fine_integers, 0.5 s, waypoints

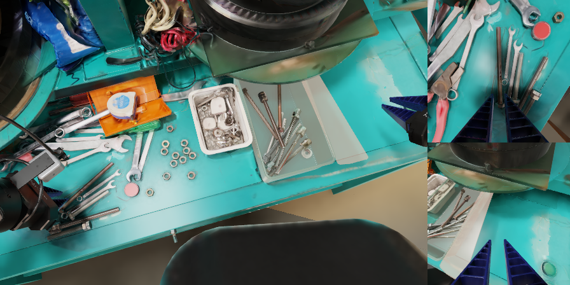R 371 -340 163, 63 44 -64, 57 -82 0, 21. L 256 324 54, 23 -25 -94, -75 -66 -1, 18. Camera 143 15 752, 28 -2 -96, -8 -100 0
37054,-34033,16279,-25136,-7925,-11717,2117,25649,32445,5423,26982,-12262,4819,1849

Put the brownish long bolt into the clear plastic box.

37052,-34037,16277,-25133,-7930,-11723,2142,25479,32683,3409,26933,-12234,4819,1866
